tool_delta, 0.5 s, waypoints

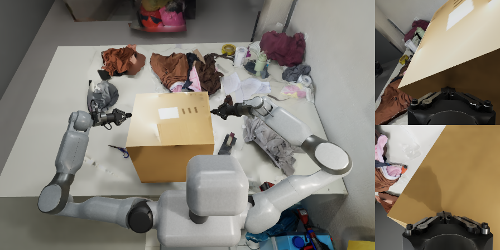R 110 976 642, -72 61 34, -24 24 -94, 0. L -317 981 633, 71 52 47, 19 50 -84, 0. Camera 1352, -1 87 50, 100 2 0

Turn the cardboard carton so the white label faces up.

R495532501497497499500 L514526504496503501500
